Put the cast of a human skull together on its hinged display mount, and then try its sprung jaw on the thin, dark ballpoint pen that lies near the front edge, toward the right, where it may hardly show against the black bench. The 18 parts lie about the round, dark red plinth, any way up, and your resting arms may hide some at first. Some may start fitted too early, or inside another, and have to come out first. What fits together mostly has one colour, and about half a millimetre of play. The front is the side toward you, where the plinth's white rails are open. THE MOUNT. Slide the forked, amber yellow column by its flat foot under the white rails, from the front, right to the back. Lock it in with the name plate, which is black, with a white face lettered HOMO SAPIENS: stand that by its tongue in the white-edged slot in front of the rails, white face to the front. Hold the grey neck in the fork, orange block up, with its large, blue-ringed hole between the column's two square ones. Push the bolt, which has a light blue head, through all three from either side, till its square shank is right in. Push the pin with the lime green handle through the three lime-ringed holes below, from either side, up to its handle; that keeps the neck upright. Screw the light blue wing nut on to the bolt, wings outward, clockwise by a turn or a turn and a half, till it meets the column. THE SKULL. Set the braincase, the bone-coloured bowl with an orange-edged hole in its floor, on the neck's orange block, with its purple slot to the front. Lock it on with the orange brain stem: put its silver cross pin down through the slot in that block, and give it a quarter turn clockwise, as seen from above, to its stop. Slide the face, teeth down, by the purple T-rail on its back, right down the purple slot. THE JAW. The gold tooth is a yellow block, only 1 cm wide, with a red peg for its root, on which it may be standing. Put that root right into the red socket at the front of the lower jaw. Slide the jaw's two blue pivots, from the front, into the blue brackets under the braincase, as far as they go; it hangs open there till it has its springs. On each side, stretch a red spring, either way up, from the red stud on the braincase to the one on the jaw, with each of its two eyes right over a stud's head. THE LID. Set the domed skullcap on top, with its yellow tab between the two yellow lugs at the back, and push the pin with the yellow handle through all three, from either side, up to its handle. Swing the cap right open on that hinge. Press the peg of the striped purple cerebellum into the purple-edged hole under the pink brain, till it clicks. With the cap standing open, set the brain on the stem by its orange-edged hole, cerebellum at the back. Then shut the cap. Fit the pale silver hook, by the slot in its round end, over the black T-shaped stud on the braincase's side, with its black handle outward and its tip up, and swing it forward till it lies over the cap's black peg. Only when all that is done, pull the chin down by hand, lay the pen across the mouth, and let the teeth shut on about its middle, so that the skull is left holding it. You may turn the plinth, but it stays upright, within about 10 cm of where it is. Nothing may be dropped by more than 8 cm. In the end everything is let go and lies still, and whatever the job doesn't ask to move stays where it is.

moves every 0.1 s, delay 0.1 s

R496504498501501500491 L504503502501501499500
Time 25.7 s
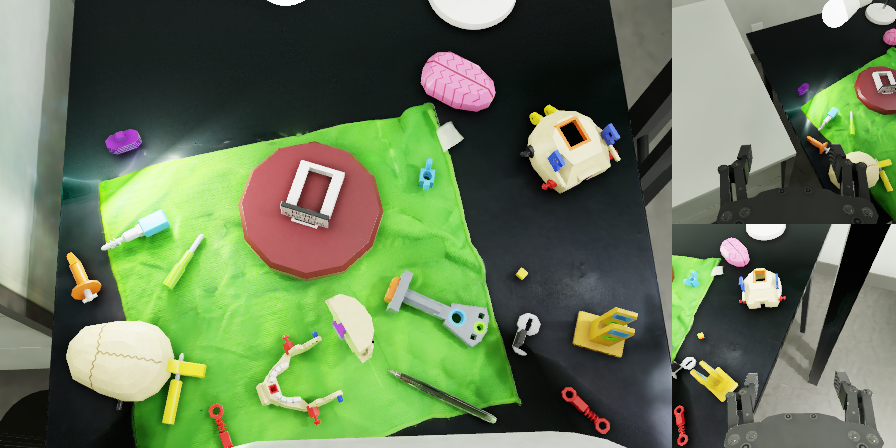C572 R612680292466559573591502541072e590652179 L399645284528556578594500466072e412619159

R492507496501503500491 L509507503501502498500
R489509494501504500494e488491483 L511509504501503497500
R490507495e494488484 L509507504501503498500e501516504
R489509493500502501490 L509507504501502498500e502517505
R489508494501503501490 L510506505502502497500
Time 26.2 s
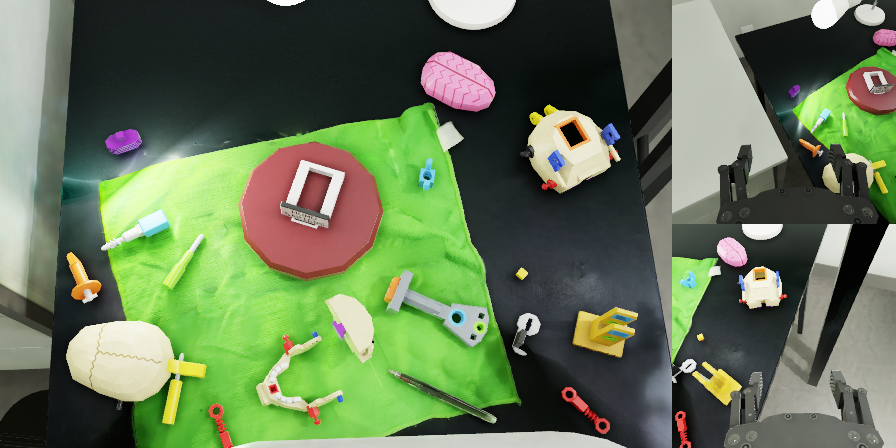C572 R609684290470558576593501537063e586650174 L403648285533554577592498462072e412622160

R489509493501503500493 L511508504502503497500
R491507495501503500500e489493489 L509507503502502497500
R491507495501503501490e489492489 L509507503501502497500
R489509494501503500490 L510508504501502498500
R488510494501503500493 L510509505501502498500
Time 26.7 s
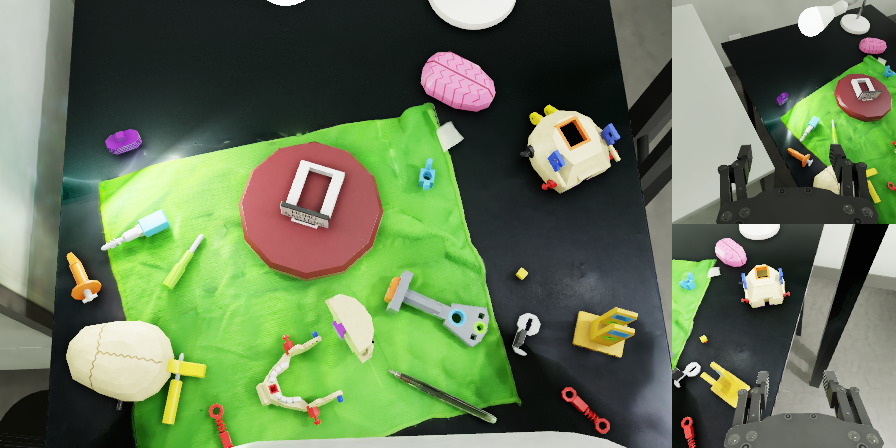C572 R604687288474556579595500531050e578648170 L408652287539550577591494458072e413625161

R490507495501502501500 L509507504501502498500
R491507495501503501493e493490490 L509507503501502498500
R490508494501504500493e493486488 L510508504502502498500
R487510492501503500495 L511508504502502498500
R490508494 L508507503
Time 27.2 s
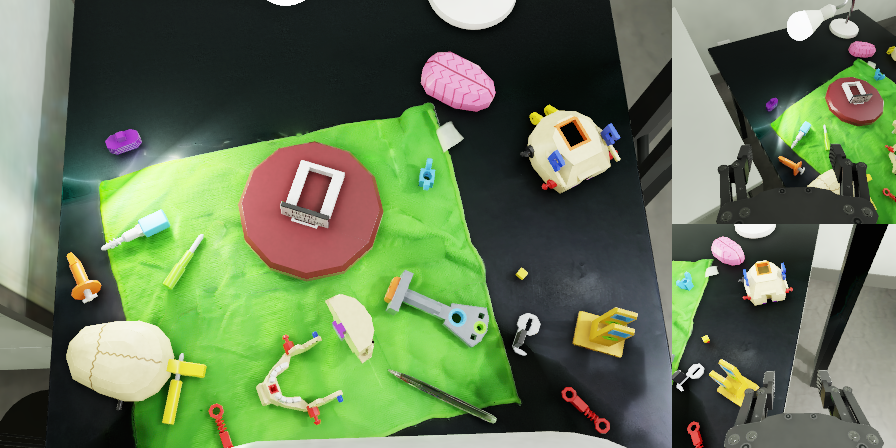C572 R600691286479554581597500526041e572644166 L413655288543547577589492455072e412626162

R491507495500503501500e498487491 L508507503501501498500
R490508495501504501500e501483489 L510507504
R487510492501502501500 L511509504501501498500
R490508494500502501500 L510506504
R492508494500503500500e502486492 L510507504501501498500
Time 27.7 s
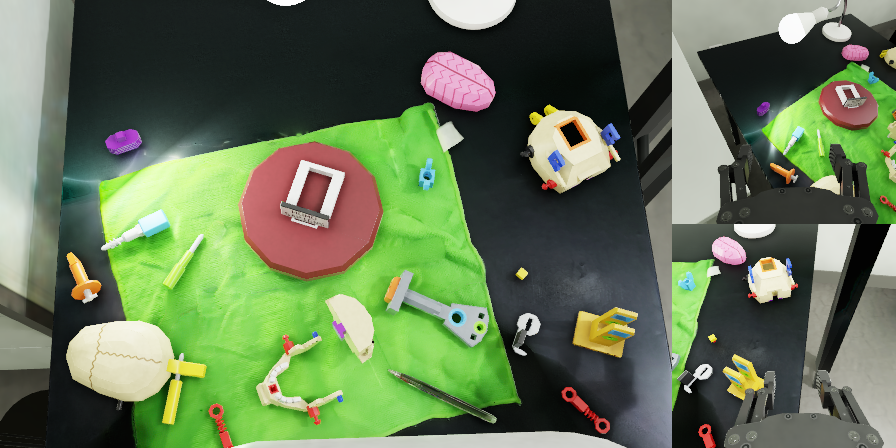C572 R595695283482552584598500521040e568639162 L418659290546544577588491453072e412628163

R490508494501504500500e506482490 L511507504502502498500
R487510492500503501500 L512508504
R489507494 L508507503
R490507495500504501500e504488494 L510506503501501499500
R490509496501506500500e507485494 L511507504
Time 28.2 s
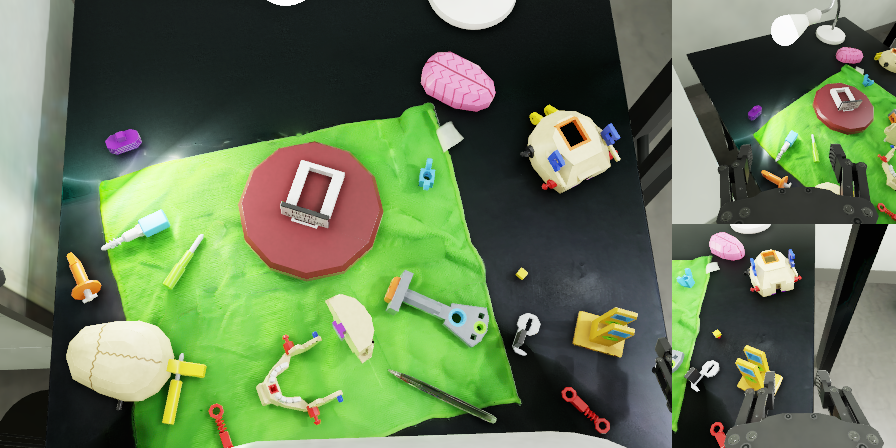C572 R591699281486551585599500516040e567634159 L422662291548542577587490451072e412629163

R486510494500504501500 L512508504501501498500
R489509495500503501500 L510506504
R491509497500506500500 L509506504501501499500
R490510498500508500500e506493497 L510507504
R487509499501508501500e512492498 L511509504501500499500
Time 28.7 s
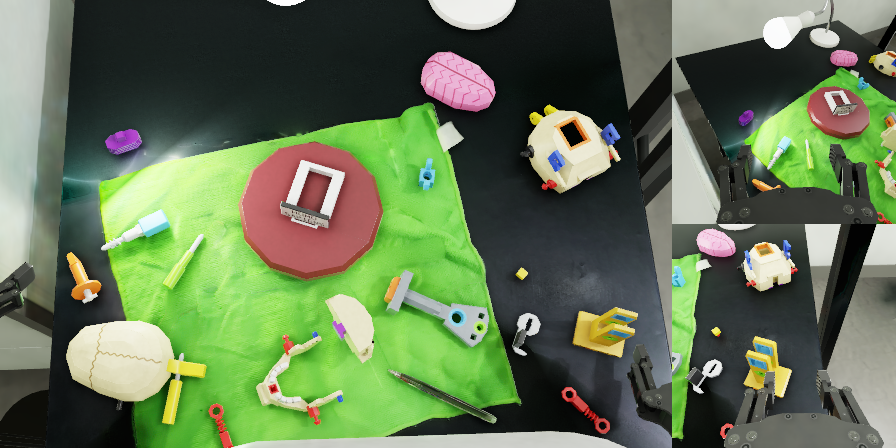C572 R587703279497550587600499504040e565630157 L428666293550540577586489450072e412631164

R487509497500505501500 L510506503
R489510498499506501500 L510506503501501498500
R490510500500508500500e502502501 L511506504
R488511501501509500500e506504502 L511508504
R487510500500506501500 L510506504501500499500
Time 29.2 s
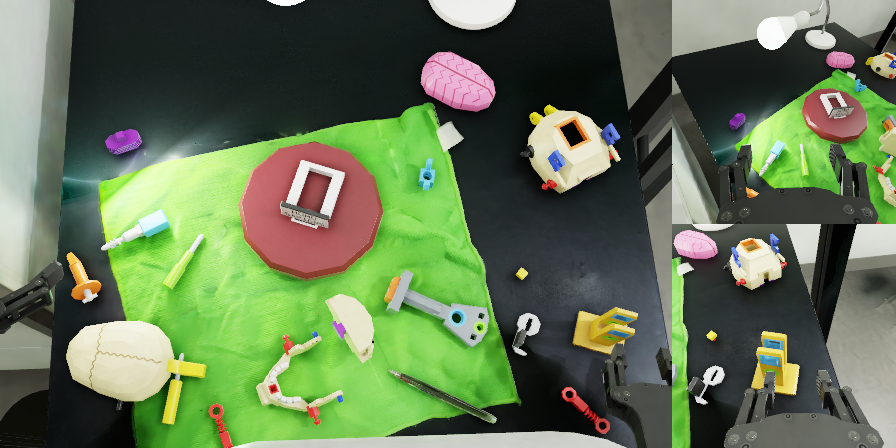C572 R583707279508549587600499491040e567629156 L432669295552538577585488449072e413633165

R488509501500507501500 L511506504
R490509501500509500500e500509504 L511507504
R488511501500510501500e505510505 L512508504501500499500
R488509501500506501500 L510505503
R493504502 L510506503
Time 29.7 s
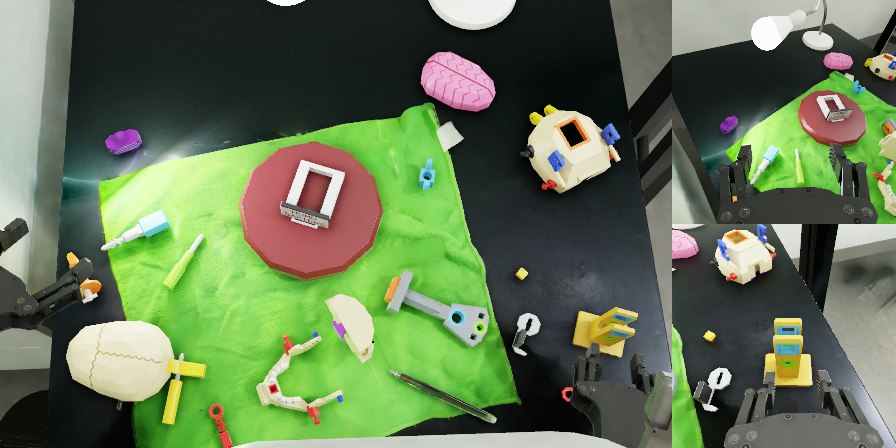C572 R577712279522549584597499475040e567633158 L438673296552536577585487449072e413635166

R498501501e519503503 L510507504
Re527502504 L513508504501500499500
R497500501 L510505503
L509506503
Re514501503 L510508504
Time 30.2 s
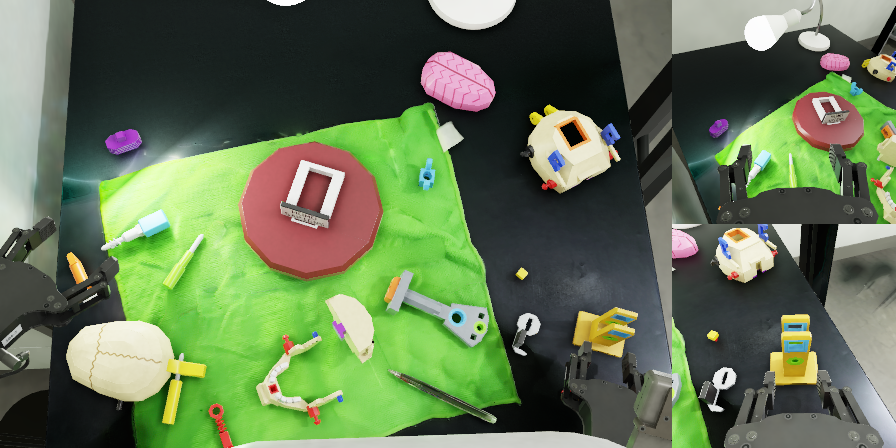C572 R576713280523549584597500474040e572634159 L443676298552535577585487449072e413637167

Re520501504 L512508504501499500500
L509506503
L510506503
L511507504
L512508504500499500500
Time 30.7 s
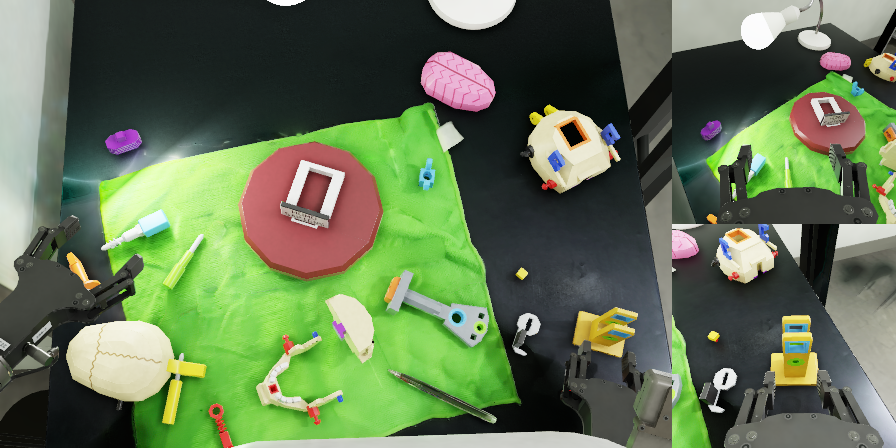C572 R576713280523549584597500474040e576634160 L448680299551535578585488449072e414640169

Re513500503 L509506503
Re512500503 L510505503
L511506504500499500500
L512508504500498500500
L510506503
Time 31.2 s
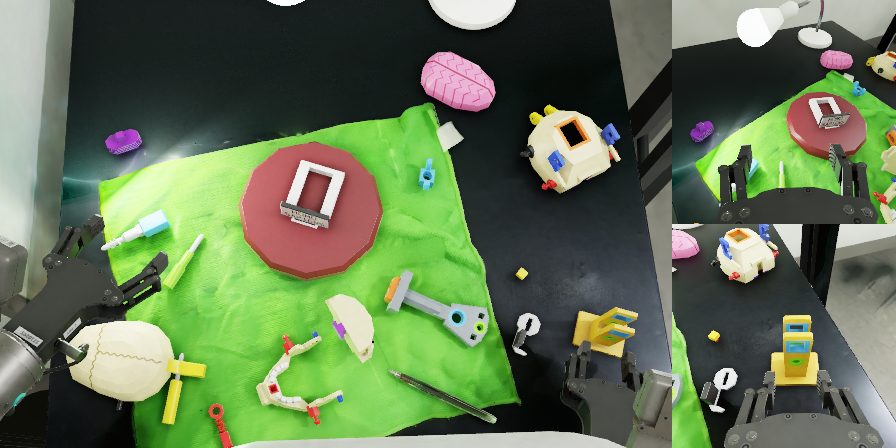C572 R576713280523549584597500474040e579634161 L453684301550535579586489451072e416642170

L511505503499499500500
L511507504
L514506504500499501500
L509505503
L510505502499498500500
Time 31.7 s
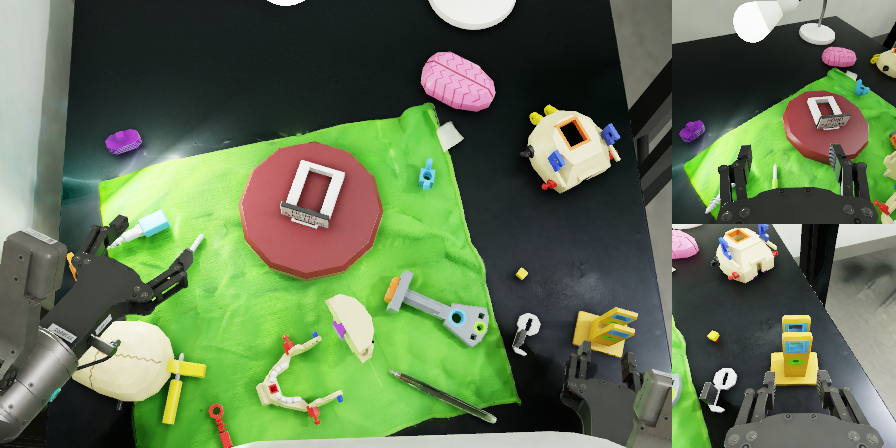C572 R576713280523549584597500474040e579634161 L458687303547537580588490453072e418645171

L511507504
L515507504499498500500
L510506503
L511505502500499501500e501504503
L511506503500498502500e501505504
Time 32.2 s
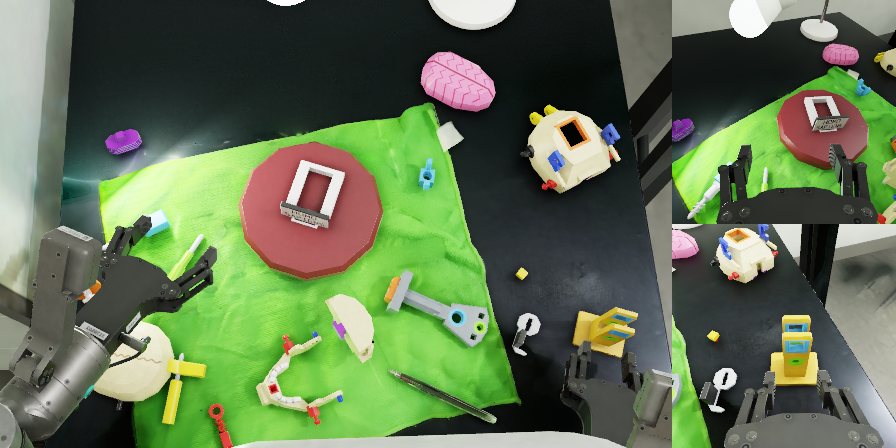C572 R576713280523549584597500474040e579634161 L463690304545538581589490456072e420648172

L514507503
L511505503499499500500
L509507503499498501500
Re505500502 L511507503
Re505500502 L514508503498498501500
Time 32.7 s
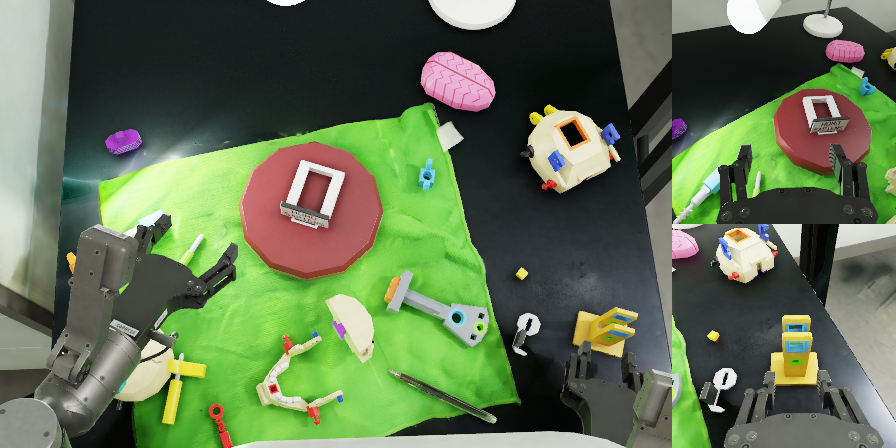C572 R576713280523549584596500474040e579634161 L468693305541540582591492459072e422651174

L510507503
L511505503
L511507504499498501500
L512508504
L511505503499499500500
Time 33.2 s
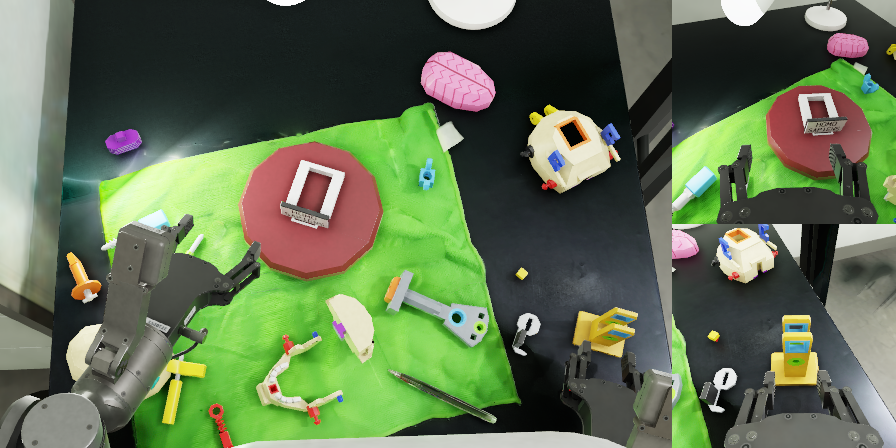C572 R576713280523549584597500474040e580634161 L472697307538542583592494461072e425654176

L509507503499498501500
L511508503499498502500
L514509503499498501500
L510506503
L510506502499499501500
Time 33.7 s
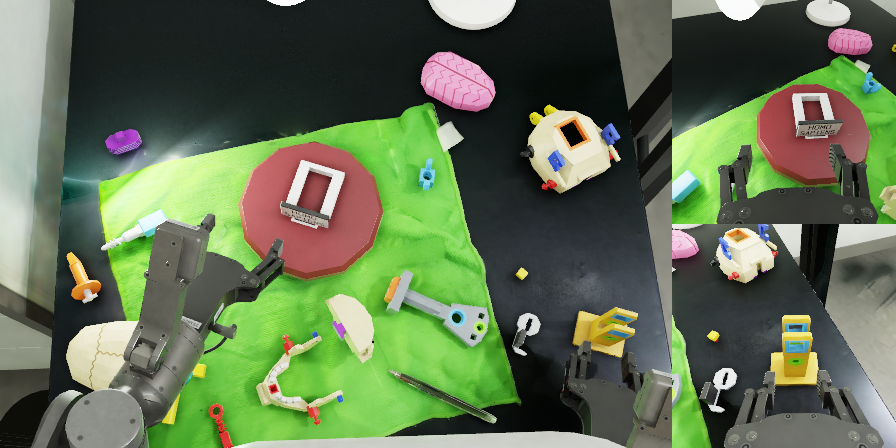C572 R576713280523549584597500474040e581634161 L478700308534544583593495464072e430658178

L510507503498498502500
L513507503
L511506503499499501500
L509506503499498501500
L509505502
